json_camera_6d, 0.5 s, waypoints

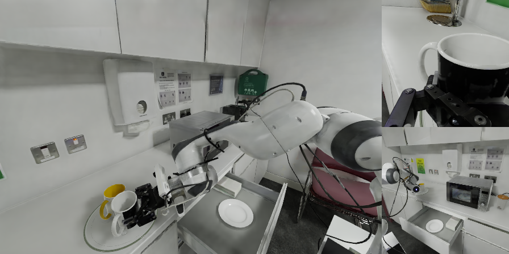R -229 290 528, -93 33 -18, -32 -45 83, 80. Camera 548, 0 -95 -32
{"arm": {"position": [-0.229, 0.290, 0.528], "rotation": [-0.196, -0.830, -0.522, -0.321, -0.449, 0.834], "gripper": 0.080}}

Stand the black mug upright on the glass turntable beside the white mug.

{"arm": {"position": [-0.240, 0.301, 0.559], "rotation": [-0.203, -0.912, -0.356, -0.178, -0.324, 0.929], "gripper": 0.040}}
